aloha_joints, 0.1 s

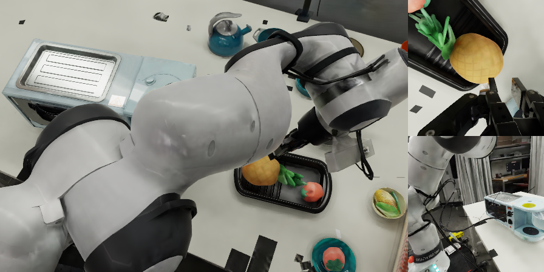R joints -44 43 -4 -72 15 90 -90, 470 -420 152, -13 45 -89, -59 68 43, 24. Camera 96 -322 874, 47 10 -88, 20 -98 0
[-0.770, 0.750, -0.073, -1.256, 0.265, 1.572, -1.563, 0.28]

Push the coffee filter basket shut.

[-0.784, 0.853, -0.076, -1.124, 0.439, 1.366, -1.182, 0.12]
